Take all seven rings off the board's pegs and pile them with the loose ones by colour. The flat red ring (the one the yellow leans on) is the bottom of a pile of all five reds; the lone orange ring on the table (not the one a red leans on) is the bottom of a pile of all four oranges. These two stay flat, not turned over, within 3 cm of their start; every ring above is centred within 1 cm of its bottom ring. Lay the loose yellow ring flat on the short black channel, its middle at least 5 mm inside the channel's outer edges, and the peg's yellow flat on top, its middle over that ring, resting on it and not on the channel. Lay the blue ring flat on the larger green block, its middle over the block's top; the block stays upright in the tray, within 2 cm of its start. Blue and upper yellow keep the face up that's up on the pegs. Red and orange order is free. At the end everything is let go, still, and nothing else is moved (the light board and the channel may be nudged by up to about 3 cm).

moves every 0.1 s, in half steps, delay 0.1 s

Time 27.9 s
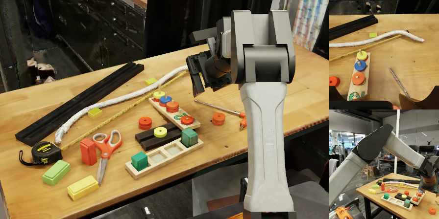C534 R516640485466568565589501545062

R403506520490516495500
R439510520494516494500
R475512520498512494500
R501516519501508496500
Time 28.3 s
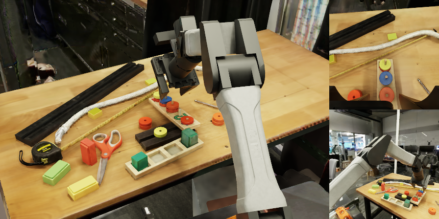C534 R499646484468575558590505543062

R511510517502506495500
R510504516502506495500
R509504514504506494500
R509506514505504496500
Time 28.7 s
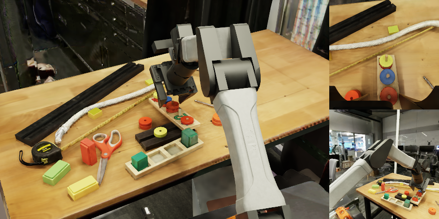C534 R500652483469578555590506542062

R509502514505504496500
R509500512505504496500
R510498511505504496500
R509496512505504496500
